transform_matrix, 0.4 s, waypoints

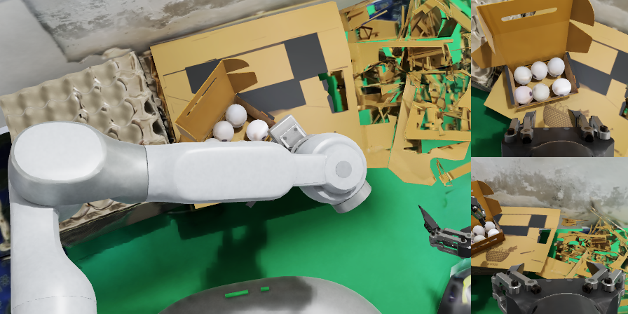R 298 -336 381, 78 21 -60, 25 -97 -1, 97. L 428 -67 298, 34 17 -93, 56 -83 5, 51. Camera 153 32 1382, 25 -3 -97, -12 -99 0
right matrix: 0.579 0.252 0.776 0.298 0.145 -0.968 0.206 -0.336 0.802 -0.007 -0.597 0.381; gripper: 0.097
left matrix: 0.759 0.557 0.336 0.428 0.531 -0.829 0.174 -0.067 0.375 0.046 -0.926 0.298; gripper: 0.051

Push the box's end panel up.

done
